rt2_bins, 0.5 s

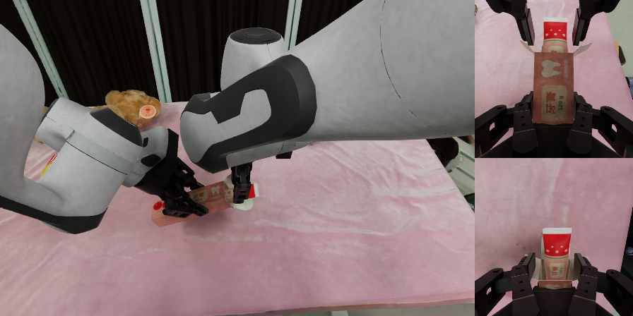R 411 -26 176, -1 6 -100, -100 -7 0, 49. L 405 53 137, 5 -67 -75, -100 -7 0, 43. Camera -12 -18 725, 67 -1 -74, 0 -100 1

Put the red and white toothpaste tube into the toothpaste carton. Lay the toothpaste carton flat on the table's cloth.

0 131 87 140 174 131 128 107 128 128 128 128 128 128 245
